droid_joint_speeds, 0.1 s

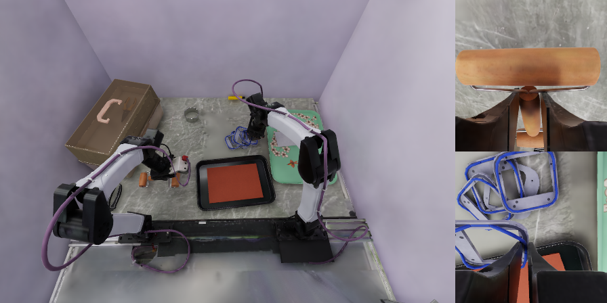R joints 24 112 90 -46 8 39, 401 -132 103, 39 3 -92, -26 -96 -14, 9. L joints -11 77 52 -60 20 76, 215 238 93, 0 -36 -93, -100 -3 1, 23. Camera -120 9 862, 50 -3 -86, -2 -100 2

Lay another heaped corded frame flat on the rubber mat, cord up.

[0.09, 0.11, 0.18, -0.29, -0.35, -0.95, 1.00, 0.00, 0.00, 0.00, 0.00, 0.00, 0.00, 1.00]
